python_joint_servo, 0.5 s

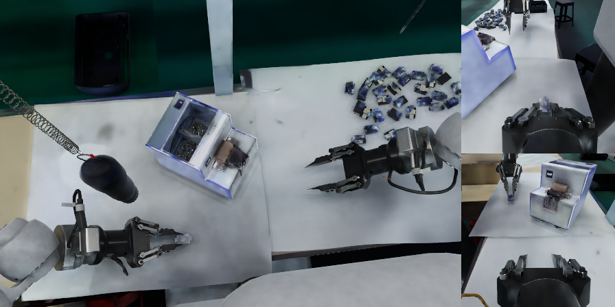R joints -119 2 63 117 43 0 -53, 294 -168 50, 2 77 -64, 100 -3 0, 45. L joints 148 -8 -83 -133 -36 3 42, 202 115 30, 1 -77 -64, -100 -1 0, 17. Camera 121 23 879, 28 -3 -96, -12 -99 0
right.servo_j([-2.069, 0.036, 1.105, 2.046, 0.746, -0.007, -0.932])
right.gripper.move(0.045)
left.servo_j([2.586, -0.133, -1.440, -2.319, -0.621, 0.048, 0.741])
left.gripper.move(0.017)

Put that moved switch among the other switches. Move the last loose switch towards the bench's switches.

right.servo_j([-2.073, 0.040, 1.100, 2.080, 0.740, -0.027, -0.907])
right.gripper.move(0.046)
left.servo_j([2.601, -0.123, -1.419, -2.330, -0.608, 0.049, 0.697])
left.gripper.move(0.000)
